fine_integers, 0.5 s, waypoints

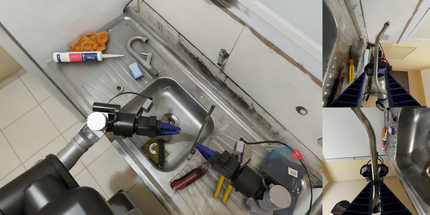R 395 61 158, -9 99 -5, -6 -5 -100, 13. L 378 146 159, 71 -70 -5, 7 0 100, 39. Camera 197 30 925, 24 27 -93, 75 -67 0
39513,6080,15776,-16181,-236,1145,1346,37826,14552,15911,15064,6771,5667,3909

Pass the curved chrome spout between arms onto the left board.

39563,7307,16069,-15916,-235,1190,0,38130,13331,16131,14896,6695,5614,3822
